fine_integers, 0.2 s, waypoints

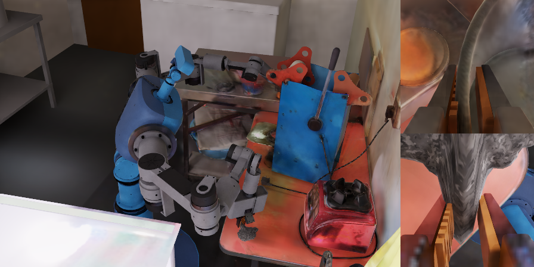R 395 -334 90, -10 8 -99, -96 -27 8, 12. L 782 442 190, 66 31 -69, 48 -88 6, 7. Base. Camera 102 -1430 1245, 11 82 -56, 99 -13 0
39533,-33382,8970,24907,-19030,-1983,1216,78220,44156,19045,-26677,-7184,-11732,734,0,0,0

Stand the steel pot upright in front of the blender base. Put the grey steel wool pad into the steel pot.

41472,-33653,10113,22629,-21650,-1538,714,76184,42497,21962,-27874,-4651,-12139,0,9,-5,-11
